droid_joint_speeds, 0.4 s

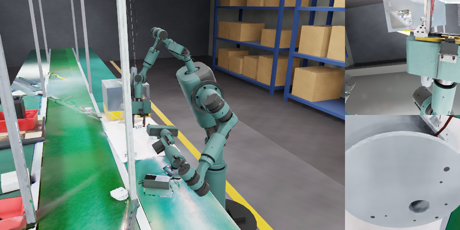R joints 65 105 98 102 43 27 -139, 498 -115 179, 5 28 -96, 88 44 18, 65. L joints 18 51 -5 -120 100 -7 35, 398 32 227, 11 -98 -14, 99 9 14, 86. Base. Head 6 63. Camera 555 1583 860, -14 -93 -34, -99 15 0

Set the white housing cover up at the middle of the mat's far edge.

[-0.53, 0.53, -0.39, -0.58, -0.80, -0.36, -0.49, 0.71, 0.00, 0.00, 0.00, 0.00, 0.00, 0.00, 0.00, 0.00, 0.000, 0.000, 0.000, 0.00, 0.00]
